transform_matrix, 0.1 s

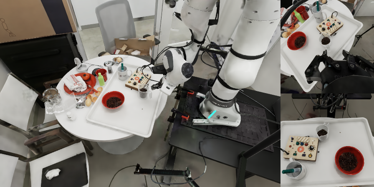R 352 -53 159, 45 -33 -83, -70 -71 -10, 67. Camera 217 620 879, 23 -61 -75, -93 -36 0
matrix: 0.557 -0.701 0.446 0.352 -0.628 -0.706 -0.327 -0.053 0.544 -0.098 -0.833 0.159; gripper: 0.067

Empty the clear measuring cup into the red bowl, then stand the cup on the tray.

matrix: 0.686 -0.489 0.538 0.367 -0.411 -0.871 -0.269 -0.046 0.600 -0.036 -0.799 0.134; gripper: 0.066
